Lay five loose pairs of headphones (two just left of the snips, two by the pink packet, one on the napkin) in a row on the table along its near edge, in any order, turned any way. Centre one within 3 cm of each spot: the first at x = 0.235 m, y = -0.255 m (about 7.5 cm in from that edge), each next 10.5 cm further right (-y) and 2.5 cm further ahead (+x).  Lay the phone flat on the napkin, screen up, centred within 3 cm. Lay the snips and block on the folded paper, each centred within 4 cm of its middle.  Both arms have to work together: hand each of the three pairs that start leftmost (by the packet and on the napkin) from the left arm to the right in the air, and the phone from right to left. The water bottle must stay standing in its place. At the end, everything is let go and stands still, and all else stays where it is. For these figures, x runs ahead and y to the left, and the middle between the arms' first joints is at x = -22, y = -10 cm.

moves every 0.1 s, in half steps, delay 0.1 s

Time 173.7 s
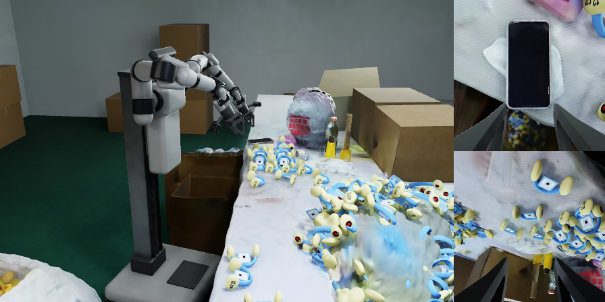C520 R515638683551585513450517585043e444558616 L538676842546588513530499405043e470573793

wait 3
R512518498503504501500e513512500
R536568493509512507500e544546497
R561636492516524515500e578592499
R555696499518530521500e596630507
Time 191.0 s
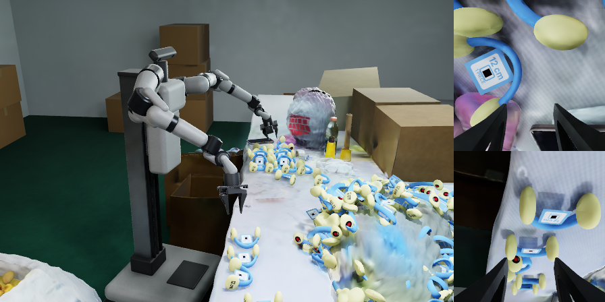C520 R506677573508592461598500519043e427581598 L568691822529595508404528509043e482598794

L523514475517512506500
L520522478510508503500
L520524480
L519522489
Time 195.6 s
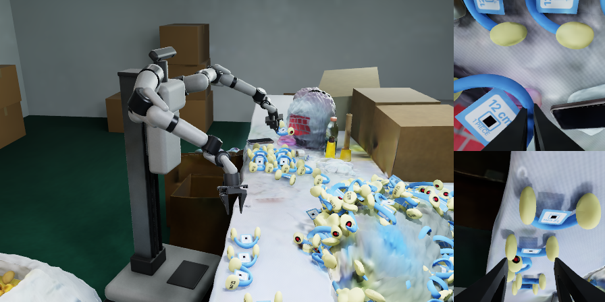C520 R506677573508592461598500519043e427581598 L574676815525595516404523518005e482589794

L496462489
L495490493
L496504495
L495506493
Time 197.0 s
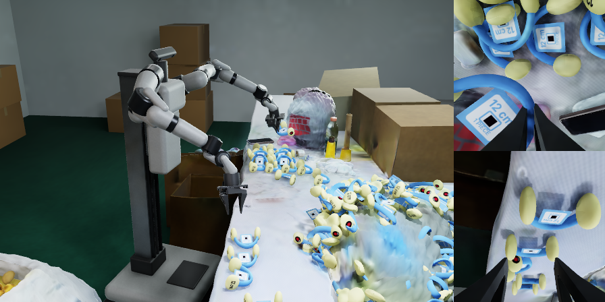C520 R506677573508592461598500519043e427581598 L572675795521598507409516537005e482585793

L503498294486562503500e528528479
L488478285491570499500e537524467
L456466250505600496500e550520450
L466468289499576496500e540518459
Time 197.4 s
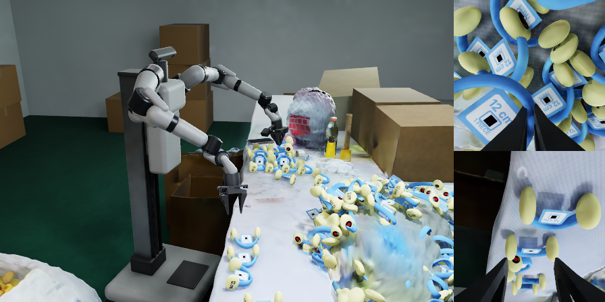C520 R506677573508592461598500519043e427581598 L567678749514599493441514580005e488591788

L453448283498582490500e544510447
L435440309518598479500e548496435
L411426273517612472500e555492418
L414420297514602469500e547484419
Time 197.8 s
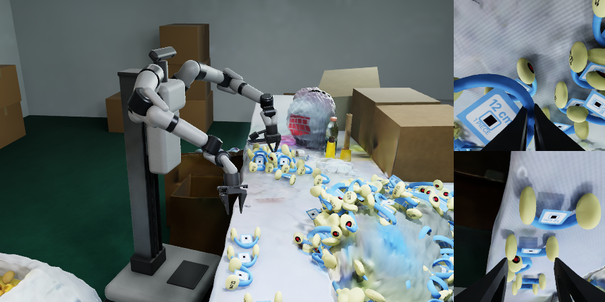C520 R506677573508592461598500519043e427581598 L554670706514599490504509599005e497593777

L440438373516574468500e532480437
L469462435511542479500e518484461
L487482471505518492500e508494482
L500494494503506497500
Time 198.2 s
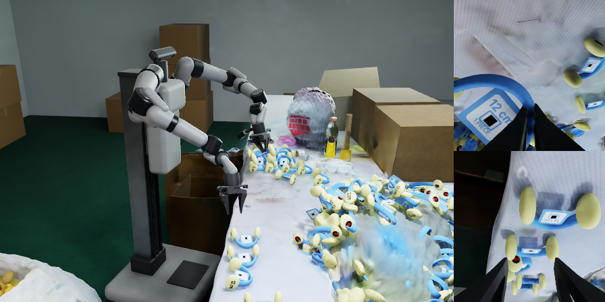C520 R506677573508592461598500519043e427581598 L543660682524596489547498588005e503591766

hold
L504498500
L504498499
L504496499
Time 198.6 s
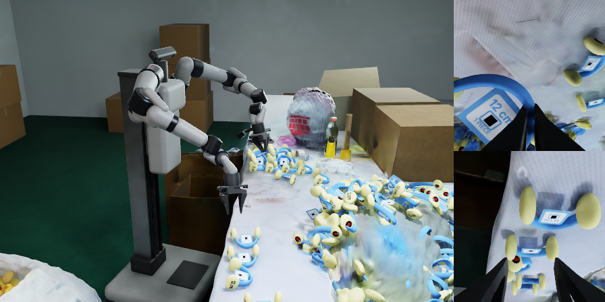C520 R506677573508592461598500519043e427581598 L542660682525596490548497588005e503591765

L504496499
L504498499
hold
hold
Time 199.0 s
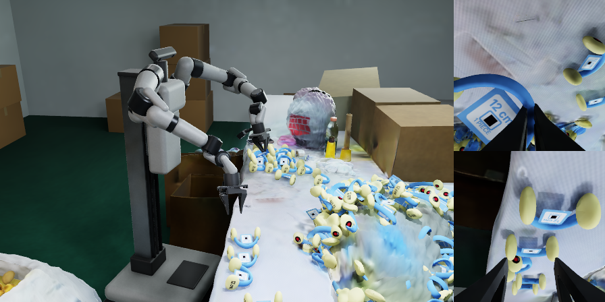C520 R506677573508592461598500519043e427581598 L543660682525596490549496587005e503591765

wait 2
R502504510504500500500e502502499
R507516536515498501500e504508499
R514528574530496500500e508514497
R522534611544494499500e511522496
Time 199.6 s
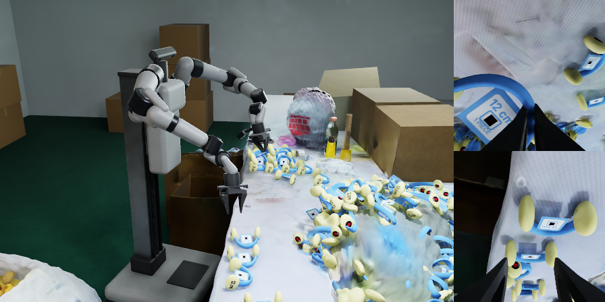C520 R506679577507594467598499518043e427582598 L542660681525596490549496587005e503591765

R530534649558490496500e516528496
R537518674567488492500e518534496
R540498683573490490500e516538496
R543474685575490489500e516540496
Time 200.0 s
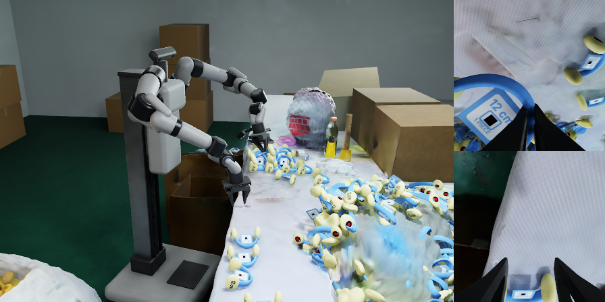C520 R512683606511599509597488521043e429587597 L542660681525596490549496587005e503591765

R543450678575492485500e516542496
R544428665577494482500e512540498
R538414637572496482500e511540500
R536410608564498483500e509536501
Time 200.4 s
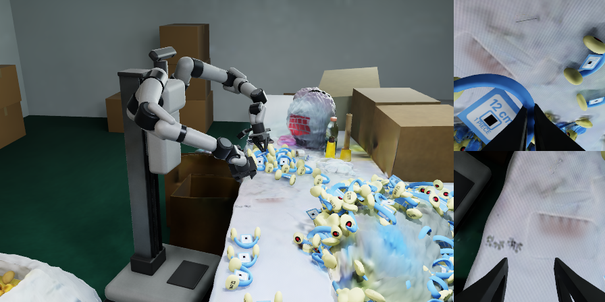C520 R520671641519579559594467514043e432594597 L542660681525596490549496587005e503591765

R528416581554500484500e506530500
R523432556540500487500e506524500
R514458531524500491500e504516500
R507482514511500494500e503508501
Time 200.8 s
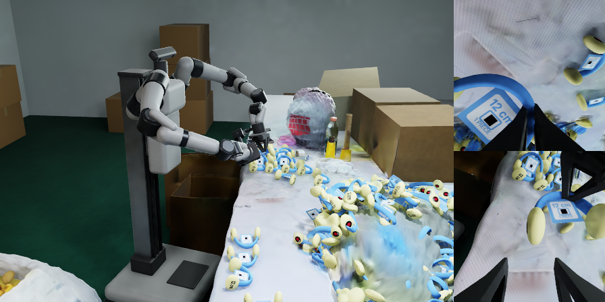C520 R525656655525553581590456501043e433599597 L542660681525596490549496587005e503591765

R505496507
R504498505
R503496503
R505496502
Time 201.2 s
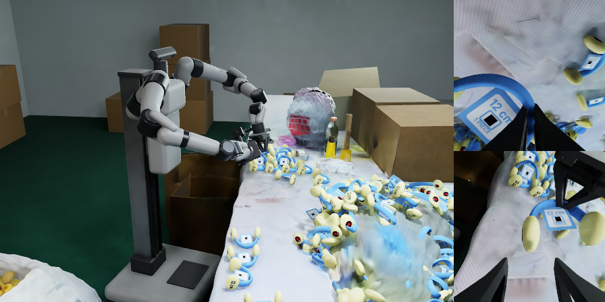C520 R526654656525551582589455500043e433600597 L542660681525596490549496587005e503591765

R505498502
R503498503
hold
hold
hold
